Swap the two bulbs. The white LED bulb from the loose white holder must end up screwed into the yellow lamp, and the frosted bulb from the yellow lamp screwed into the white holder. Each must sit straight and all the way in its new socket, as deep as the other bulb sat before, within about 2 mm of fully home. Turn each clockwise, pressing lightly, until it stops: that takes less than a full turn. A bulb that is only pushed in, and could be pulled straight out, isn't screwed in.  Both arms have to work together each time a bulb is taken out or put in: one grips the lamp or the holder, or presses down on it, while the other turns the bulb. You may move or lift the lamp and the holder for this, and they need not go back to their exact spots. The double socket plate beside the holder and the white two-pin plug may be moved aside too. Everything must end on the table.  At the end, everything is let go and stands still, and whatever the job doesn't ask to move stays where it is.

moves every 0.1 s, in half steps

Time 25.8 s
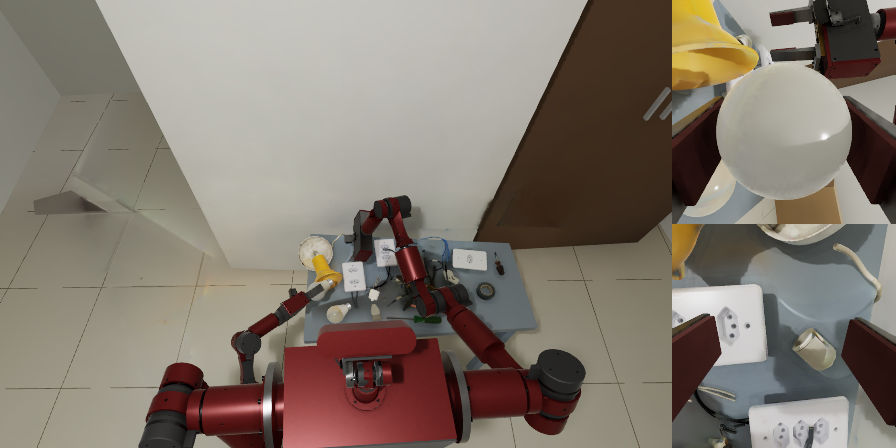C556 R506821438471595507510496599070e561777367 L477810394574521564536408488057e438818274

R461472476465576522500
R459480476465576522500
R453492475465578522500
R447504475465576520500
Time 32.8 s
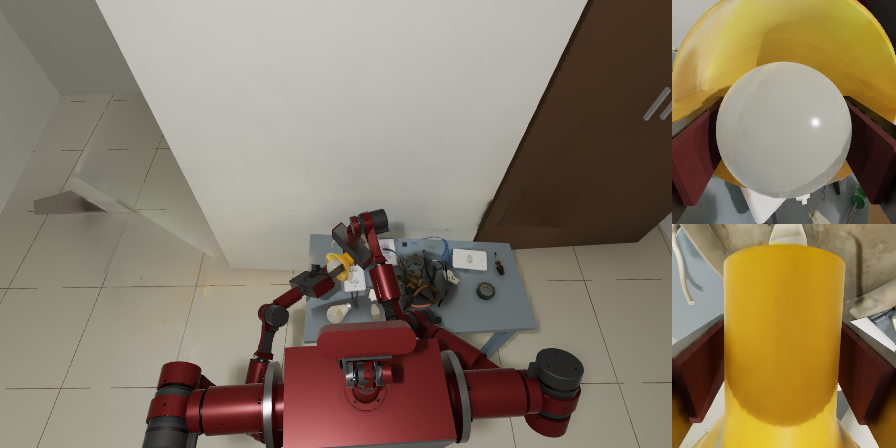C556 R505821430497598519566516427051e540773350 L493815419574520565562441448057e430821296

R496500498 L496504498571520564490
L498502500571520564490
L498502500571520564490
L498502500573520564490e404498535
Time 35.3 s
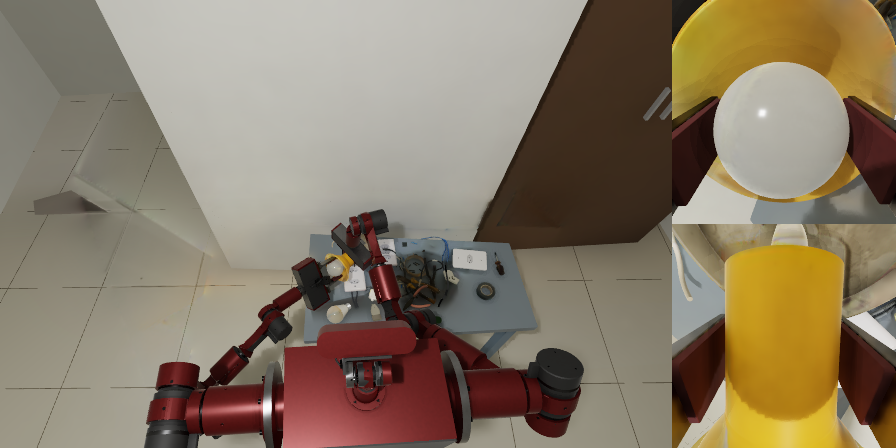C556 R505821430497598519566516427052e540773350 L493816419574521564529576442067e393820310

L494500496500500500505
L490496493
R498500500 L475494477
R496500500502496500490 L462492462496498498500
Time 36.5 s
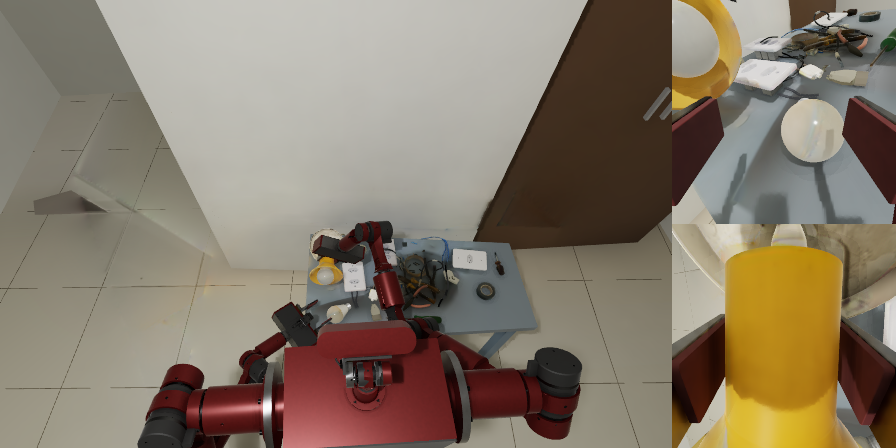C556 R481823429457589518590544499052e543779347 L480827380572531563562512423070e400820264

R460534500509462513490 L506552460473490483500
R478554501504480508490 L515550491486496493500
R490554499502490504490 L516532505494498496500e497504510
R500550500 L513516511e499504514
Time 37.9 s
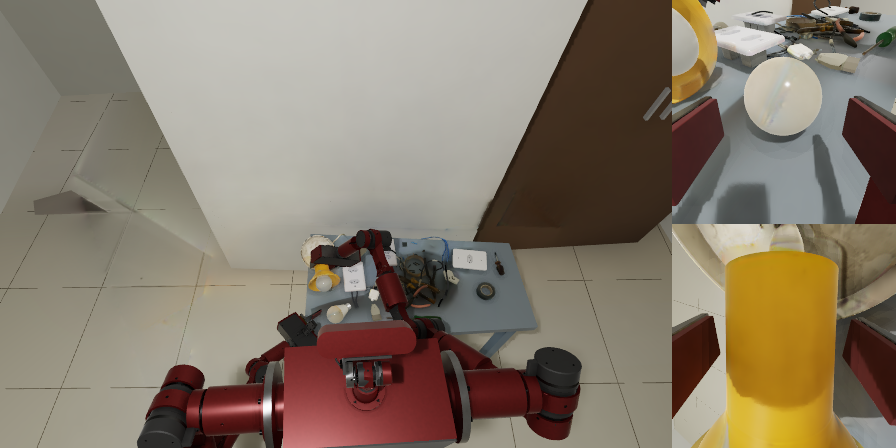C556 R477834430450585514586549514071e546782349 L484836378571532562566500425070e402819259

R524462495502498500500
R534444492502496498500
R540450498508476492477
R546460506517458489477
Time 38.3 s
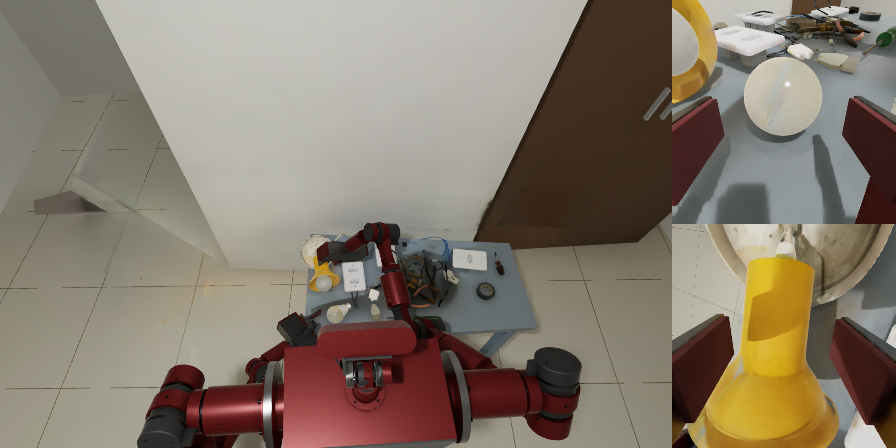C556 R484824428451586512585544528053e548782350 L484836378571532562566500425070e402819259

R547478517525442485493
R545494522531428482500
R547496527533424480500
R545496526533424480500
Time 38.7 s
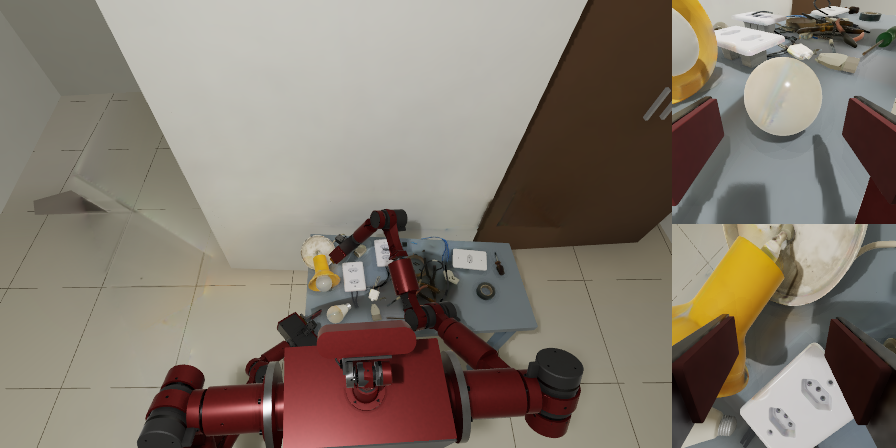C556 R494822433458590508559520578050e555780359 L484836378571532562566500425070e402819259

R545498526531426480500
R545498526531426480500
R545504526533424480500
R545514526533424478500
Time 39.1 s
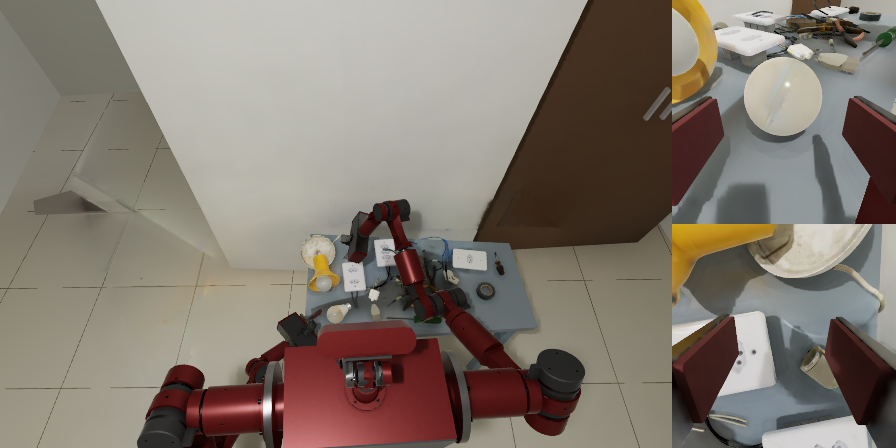C556 R503823439468594509504491600050e562779366 L484836378571532562566500425070e402819259

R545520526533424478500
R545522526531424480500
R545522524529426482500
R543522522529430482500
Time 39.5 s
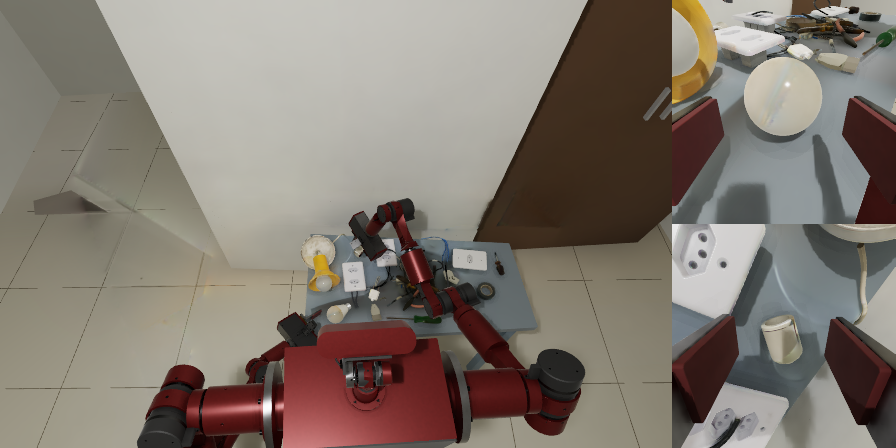C556 R513827444476596516446473580050e569781369 L484836378571532562566500425070e402819259

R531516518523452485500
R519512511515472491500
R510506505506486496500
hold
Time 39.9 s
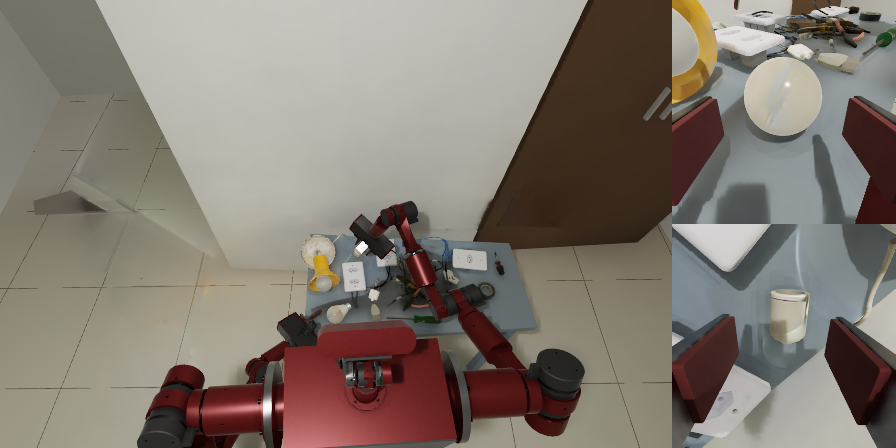C556 R516829446478595520430470564050e573784368 L484836378571532562566500425070e402819259

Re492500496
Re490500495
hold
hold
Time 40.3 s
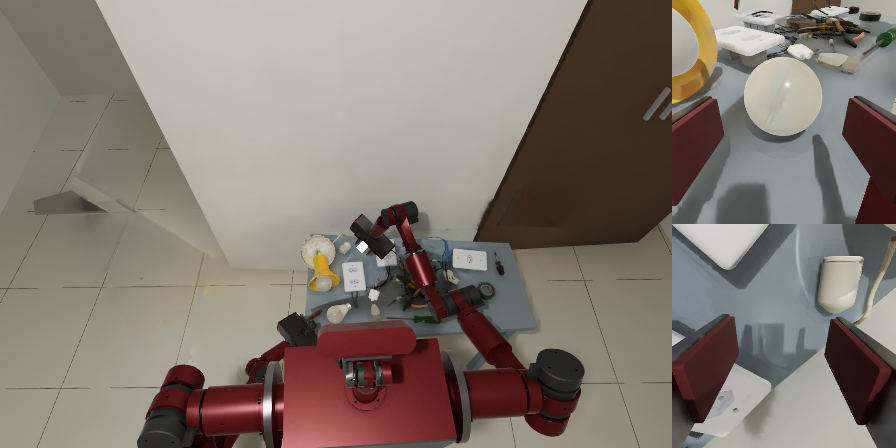C556 R517829446478595520430470565050e572784368 L484836378571532562566500425070e402819259

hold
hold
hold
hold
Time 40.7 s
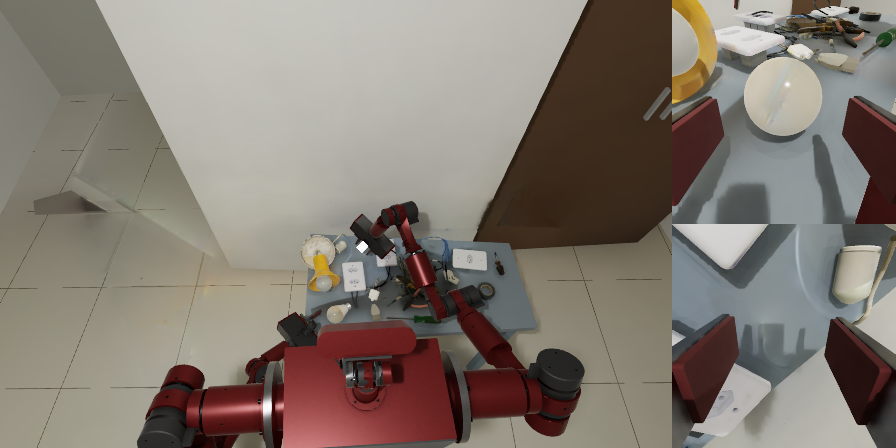C556 R517829446477595520430470565050e572784368 L484836378571532562566500425070e403820260

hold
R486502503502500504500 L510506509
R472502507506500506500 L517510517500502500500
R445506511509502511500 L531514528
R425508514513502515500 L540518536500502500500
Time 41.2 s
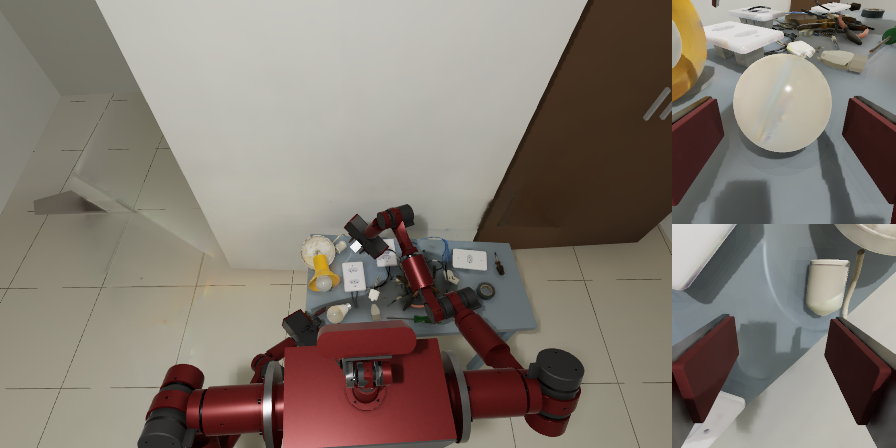C556 R508830449472592526433461563050e569785366 L489839382572533561565500424070e405821264

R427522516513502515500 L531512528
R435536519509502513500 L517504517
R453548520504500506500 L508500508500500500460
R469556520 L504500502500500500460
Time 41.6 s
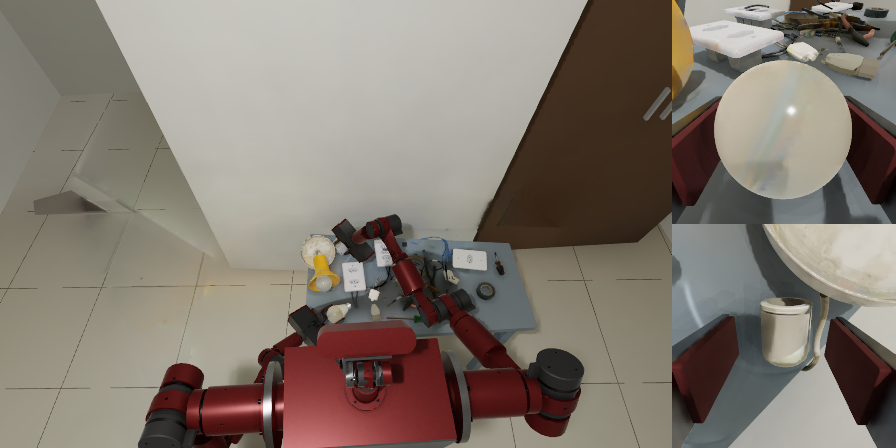C556 R496839453466588531436453562050e565784364 L492840386572533561565500424058e408822268

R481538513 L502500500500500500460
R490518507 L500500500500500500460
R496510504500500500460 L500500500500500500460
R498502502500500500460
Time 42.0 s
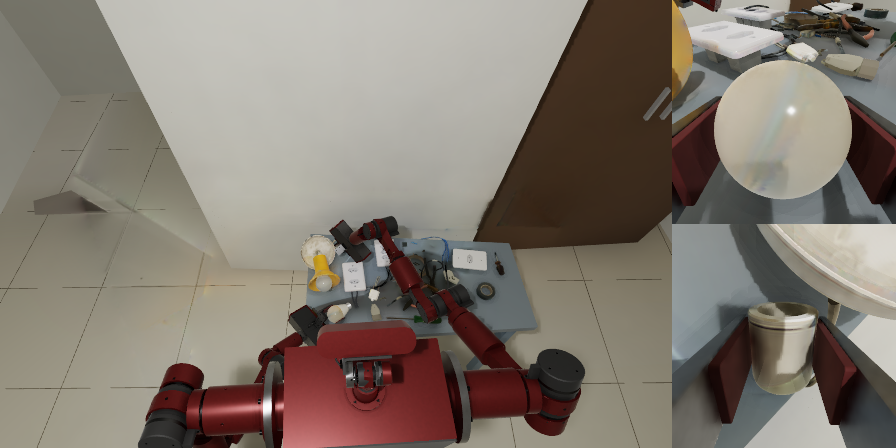C556 R494843455466588532436453561032e564781366 L492840386572532561565499424058e409822268

R498500500500500500469e490500493
R500500500500500500470e492502492
R500502498500500500470
hold
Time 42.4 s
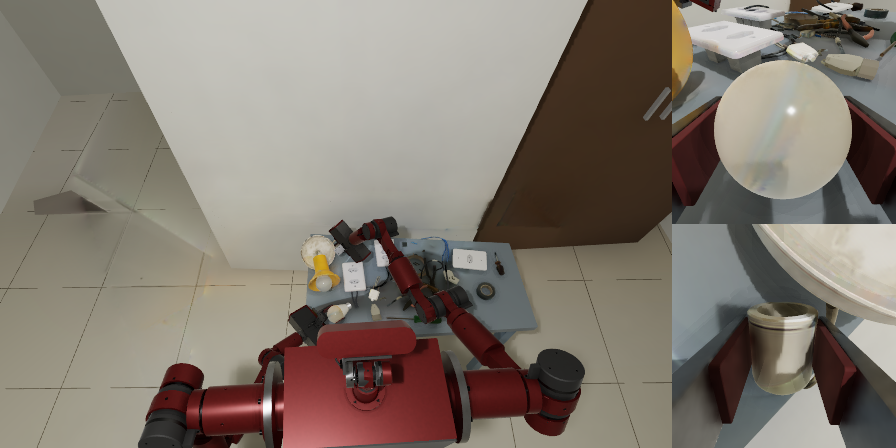C556 R494843454465588532436453561032e563781365 L492840386572532561565499424058e409822268

hold
hold
R504490500 L500492500
R510480501 L500484500
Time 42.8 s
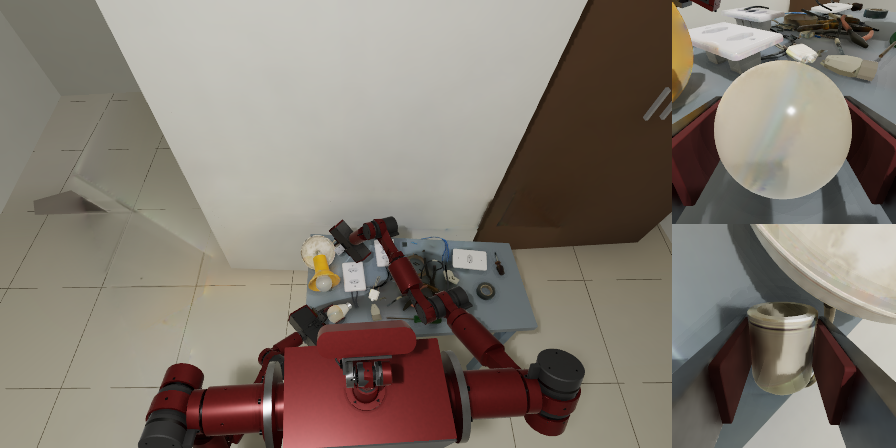C556 R494842454465588532436453561032e563781365 L492839386572533561564500424058e409822268

R522456497 L498462502
R532432496 L496444502498498498490
R528434471492502498490 L490440505493496490490
R523438447484502495490 L481442509489494483490
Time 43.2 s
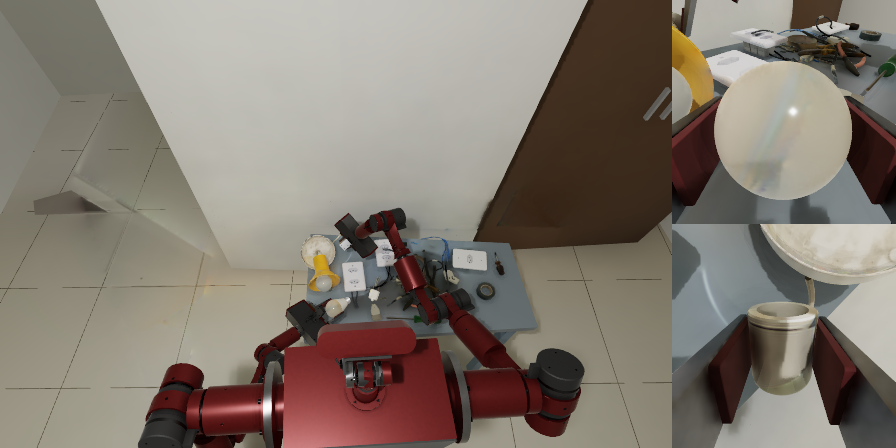C556 R500829450467590528436457563032e564783365 L491827387573531561566493425058e413822269

R512448423476502493490 L477446513489494481490
R503460404470504490490 L475448513487494479490
R499462398471504488490 L473450513487492479490
R499460398471502488490 L475450513487492479490
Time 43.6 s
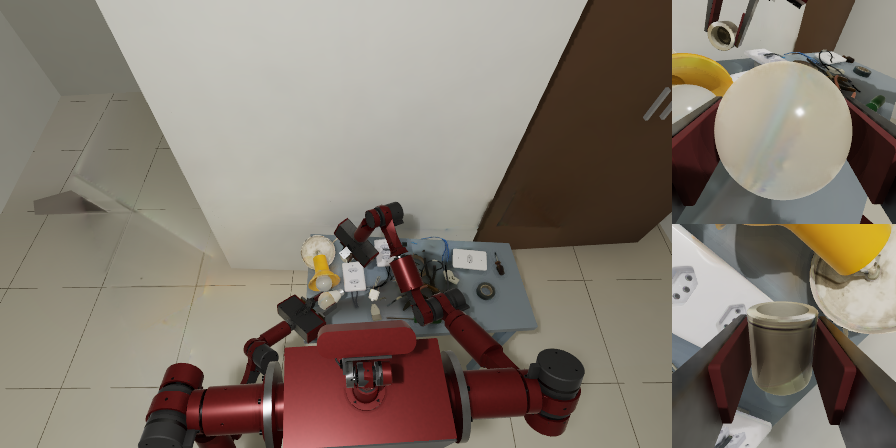C556 R501820429474596509435476573032e559781363 L485816389574526562567476430058e414822271

R499462402470502490490 L477452513487492479490
R499462406472504493490e463484484 L475452515487492479490
R502472430478502493490e471490484 L491464520489494483490e507502522
R498480456486500495490 L507478526493496488490e513502529
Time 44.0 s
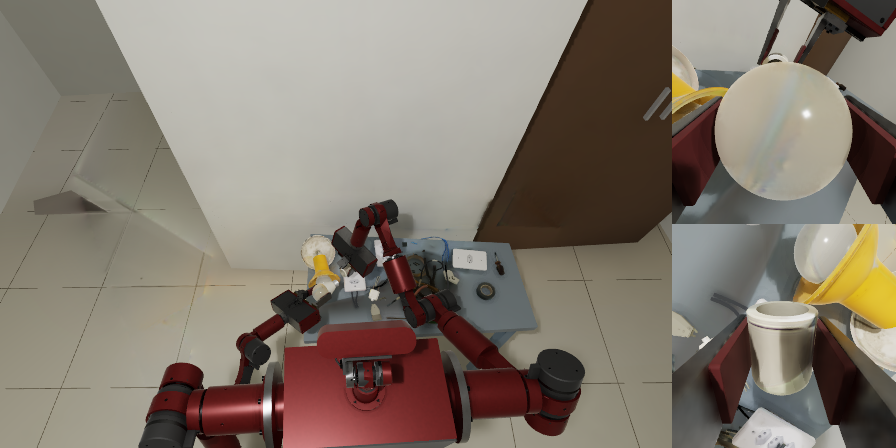C556 R501812412480598492436493576032e554778361 L482807393574521564566460437058e416823274

R499492480 L513490523496498494490
R500498496 L515498517
L510502509
hold
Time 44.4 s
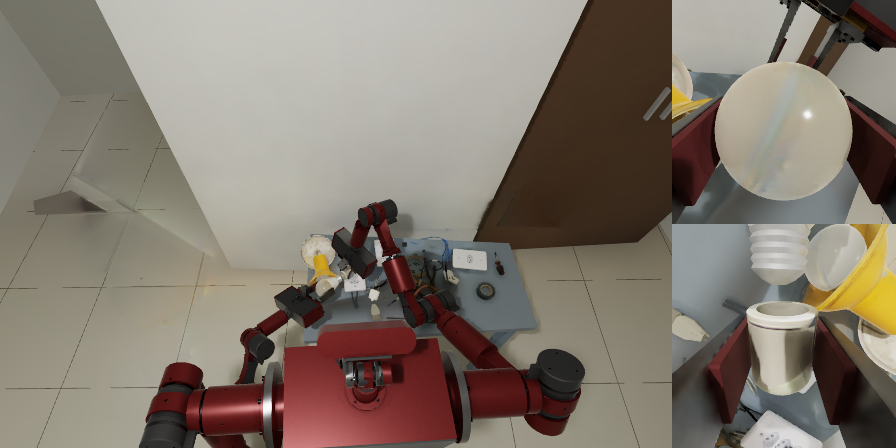C556 R501812410481598490436495576032e553777361 L484807395574521564566458438058e419823277

hold
hold
L502498504
L507498510
L511498513
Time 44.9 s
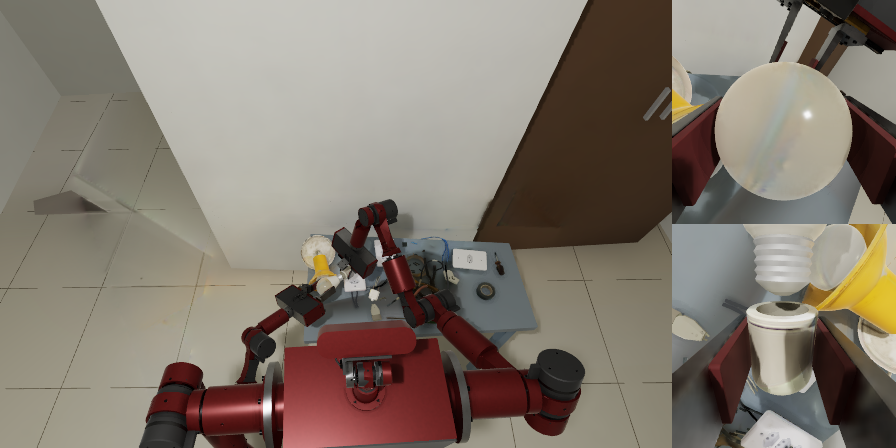C556 R501812410481598490436495576032e553777361 L485806397574520564566458438058e420823278

L510498509
L510500509504502502490
L511504511504502504490
L508504508504500504490
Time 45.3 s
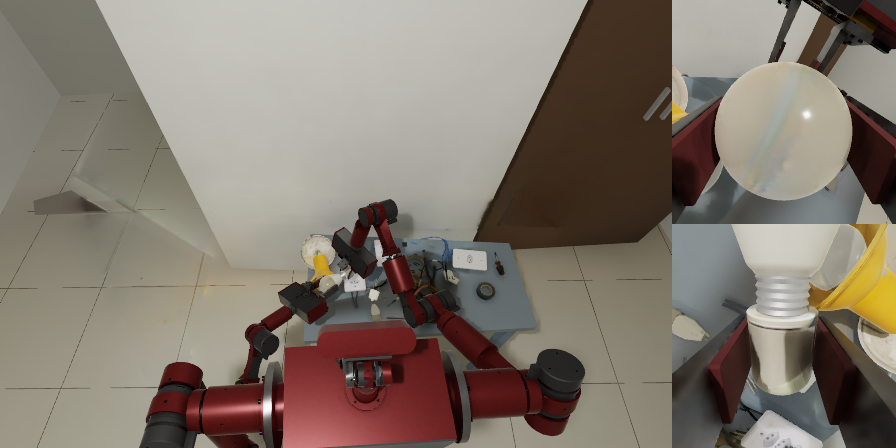C556 R501812410481598490436495577032e553777361 L488807399574521564566460436058e421823281

L508502506504500502490
L510502509504502502490
L508502506506502506490
L506500504510502509490
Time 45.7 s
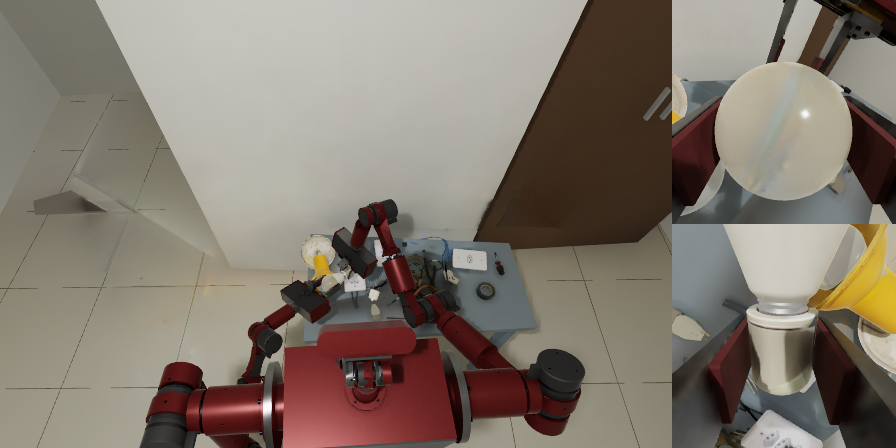C556 R501812411481598490436495577032e553777361 L489808400574521564567465434058e421823282

L506500506510502507490
L506502506510502507490
L504502504506502506490
L504500502511504511490
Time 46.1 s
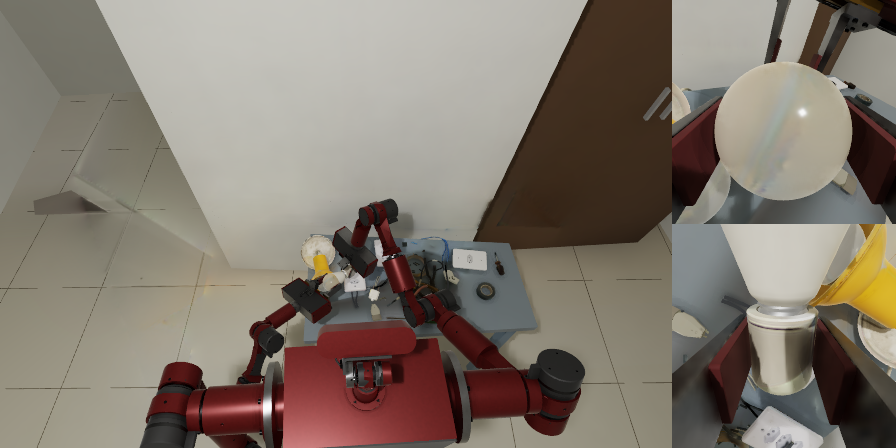C556 R502812411481598491437495577032e553777361 L490808401574521564567474431058e419823284

L504500502521506517490
L500500502517506515490
L500500500538512534490
L498500498565518558490
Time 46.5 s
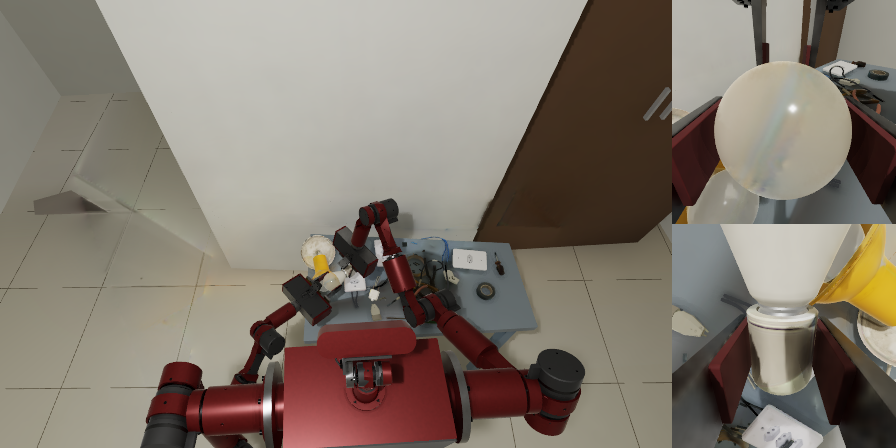C556 R502812412481598491437495577032e553777361 L490808402574521564564509424058e410824287

R496500498 L498500498573520562490
L496502498573520564490
L496502498573520564490
L498500500573522564490e417482550
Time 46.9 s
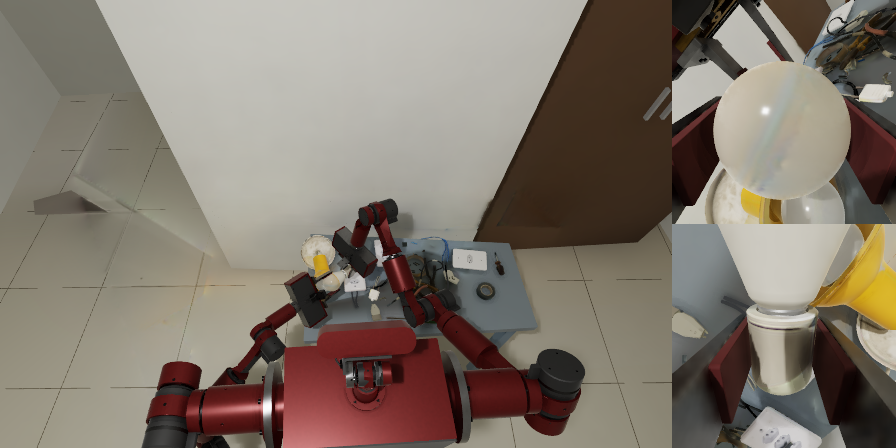C556 R501811411481598491436495577032e553777361 L490807401574521564531574441058e392822295

L498500500571520564490
L498500500573520564490
L502500502559518551490
L504502506546514540490
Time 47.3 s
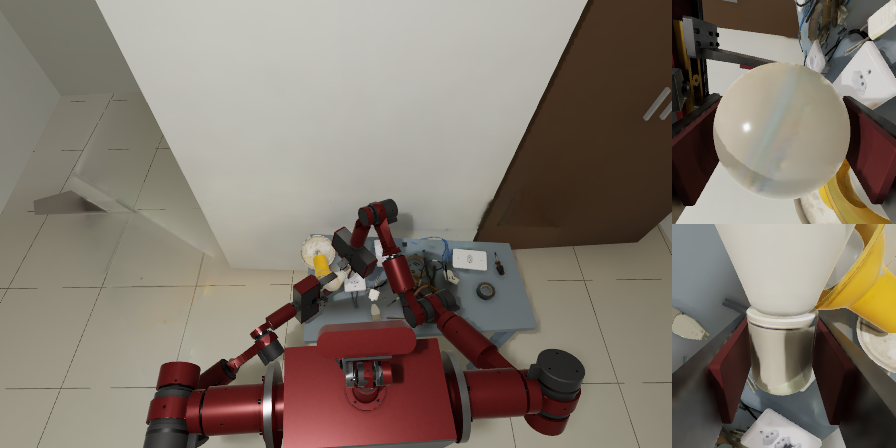C556 R501811411481598490436495577032e553777361 L490807402574521564487598483058e380818305

L504502504536510532490
L502498504529508526490
L500498502529508524490
L498498500529508524490e494496504
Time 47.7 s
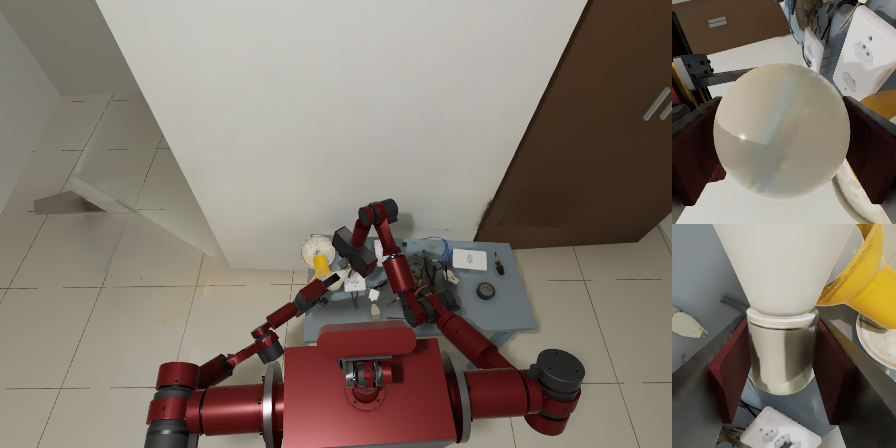C556 R501812411481598491436495577032e553777361 L491807402574521564466594508058e376815310

L500498500529508524490e498498502
L500500500527508523490
L500500500527508525490
L500498500529508524490
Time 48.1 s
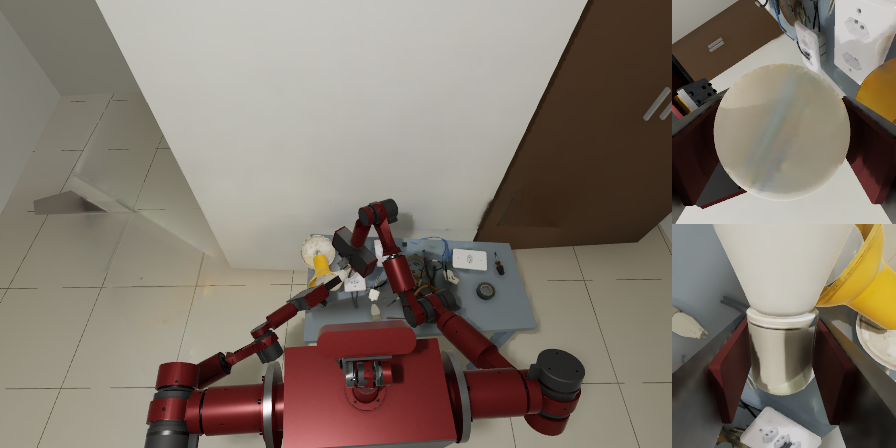C556 R501812411481598491436495577032e553777361 L491807402574522564451582529058e374814312

L500498500529508524490e496498502
L502500502529508524490e502500504
L502500502527508523490
L500498500527508525490
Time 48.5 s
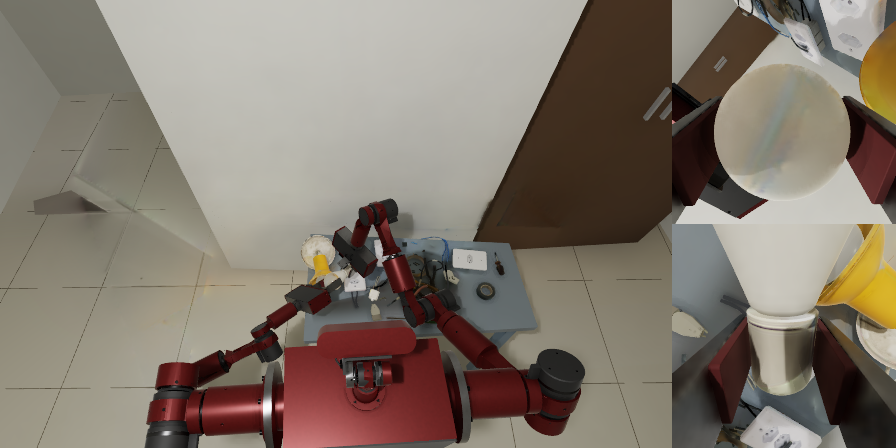C556 R501812411481598491436495577032e553777361 L491807402574522564440565547058e372813314

L500500500500500500490
L500500500500500500490
L500500498506502506490
L496500498
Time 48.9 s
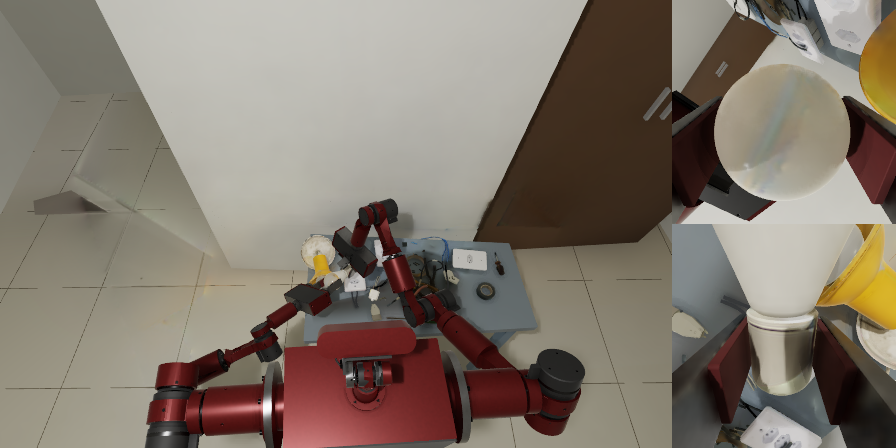C556 R501812411481598491436495577032e553777361 L491807402574522564439562549058e371812315

hold
hold
hold
hold
L500498500500500500514
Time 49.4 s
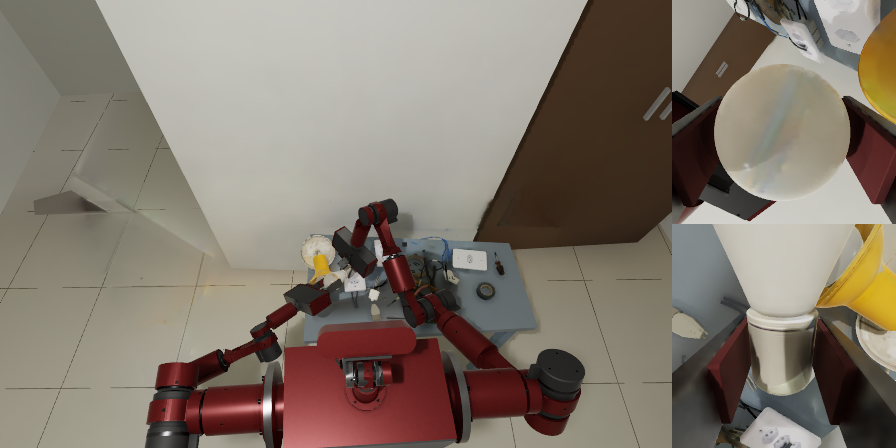C556 R501811411481598491436495577032e553777361 L491807402574522564439562549061e371812315

L500498500500500500511
L494498496
L490498491e505510472
R502500500500504500490 L471492476e490508453
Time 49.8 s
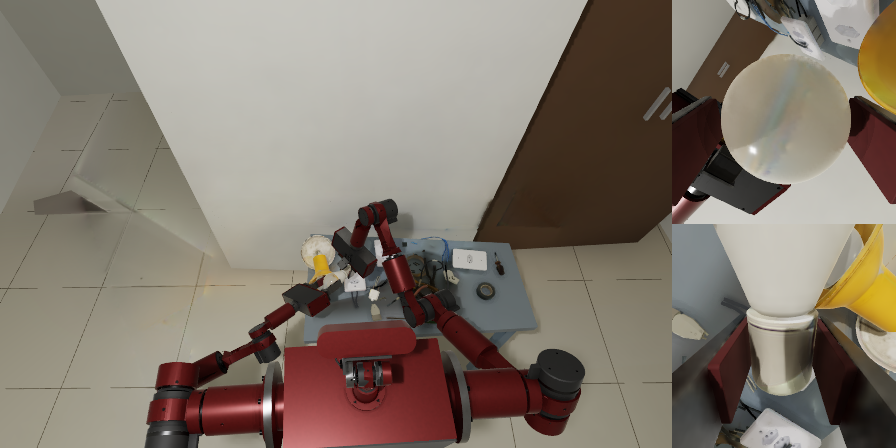C556 R501812411481598490436495577032e553777361 L489805400574521564439561550070e370812312

R502500502500506500490 L456488460
R503500514498528500490 L448488453500500500522
R507498524496550500490 L445488451500500500522
R510498533494568498490 L460494466498500500505
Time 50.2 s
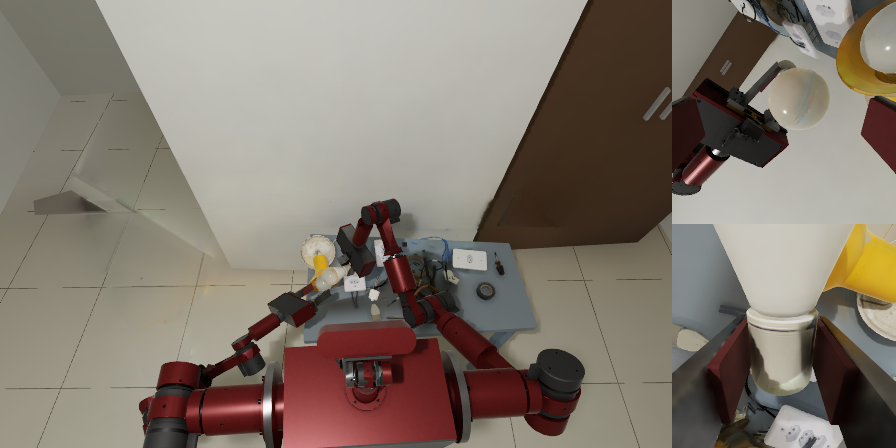C556 R502811414479598493460498592032e552777360 L478803391574521564439562550092e362810302

R510498541494582498490e483492487 L477496479
R510498541494586498490e481492487 L488500491e501504476
R512498541494586498490 Le513510481
R512500541494584500490
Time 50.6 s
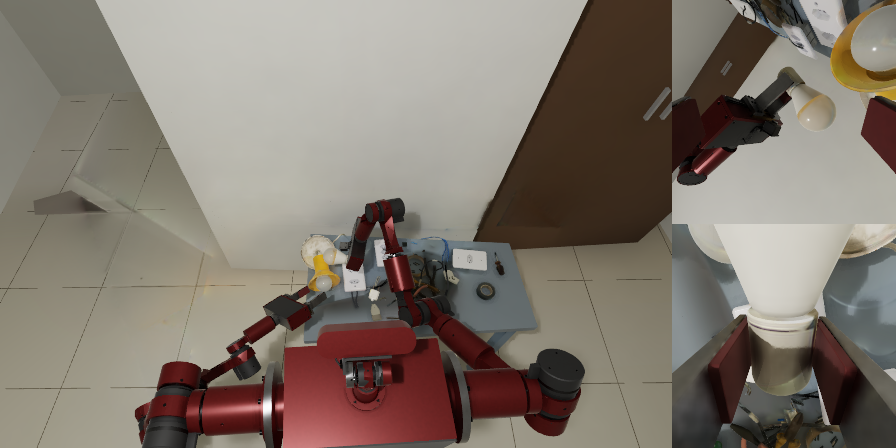C556 R505811423479598503526503597032e549775359 L476802390574521564439561550092e360810298

R512500541492586500490
R512510541492584504490
R512520543496584508490
R512532543495584510490
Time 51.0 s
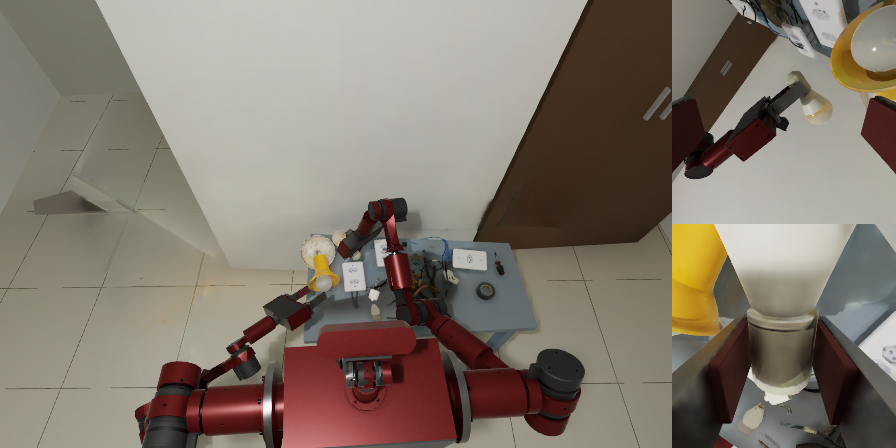C556 R507814433480597511580509560032e547774358 L476802390574521564439561550092e361811297

R510536541493582512490 Le513508489
R512536541493582512490 Le515510487
R512538541495582512490
R512542539495578510490
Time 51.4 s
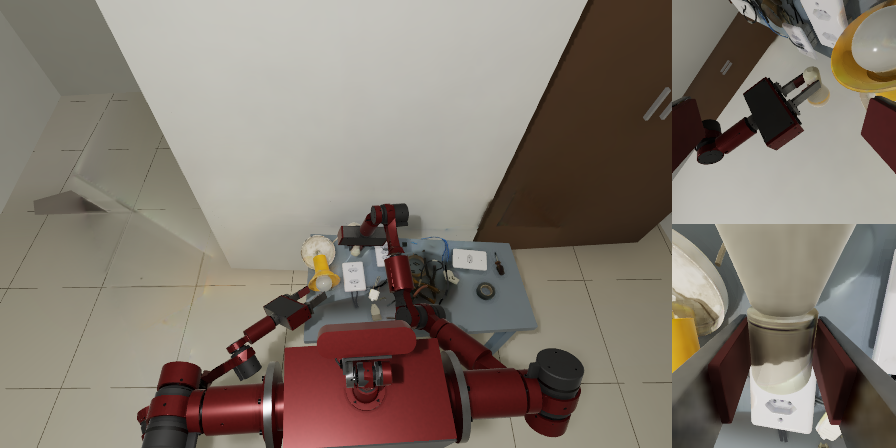C556 R509822441481596520598519500032e547775356 L476802390574521564439562550092e362811296

R512544535495572510490
R509558524498548508490
R505572514500526504490
R504568506500514500490 Le513508489
